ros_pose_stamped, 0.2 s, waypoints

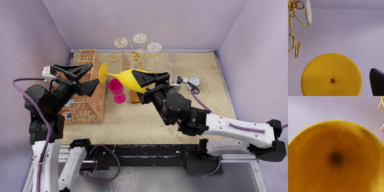R 202 32 414, 90 44 0, 0 1 -100, 81. L 231 205 413, 89 -45 1, 0 1 100, 87. Camera -112 11 859, 48 -1 -88, 0 -100 0
right_pose: {position: {x: 0.2021, y: 0.0324, z: 0.4135}, orientation: {x: -0.597, y: 0.376, z: -0.371, w: 0.604}}
right_gripper: {position: 0.0809}
left_pose: {position: {x: 0.2310, y: 0.2048, z: 0.4126}, orientation: {x: 0.601, y: 0.369, z: 0.370, w: 0.605}}
left_gripper: {position: 0.0868}

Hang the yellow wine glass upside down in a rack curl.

right_pose: {position: {x: 0.2019, y: 0.0326, z: 0.4117}, orientation: {x: -0.600, y: 0.372, z: -0.371, w: 0.603}}
right_gripper: {position: 0.0657}
left_pose: {position: {x: 0.2321, y: 0.1865, z: 0.4158}, orientation: {x: 0.605, y: 0.364, z: 0.371, w: 0.603}}
